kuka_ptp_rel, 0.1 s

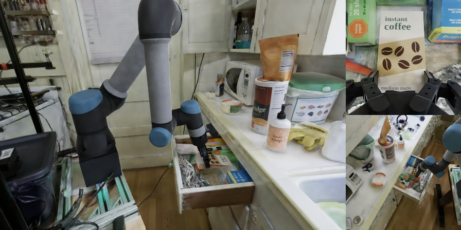R joints -220 -48 137 -194 -86 -16, 442 -166 -120, 24 -10 -97, -38 -92 0, 71. Camera 11 -694 384, 42 83 -37, 88 -47 -4

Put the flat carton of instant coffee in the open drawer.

PTP_REL {A1 0.19, A2 1.00, A3 -0.80, A4 -0.55, A5 -0.06, A6 0.41}
GRIP(30.8)
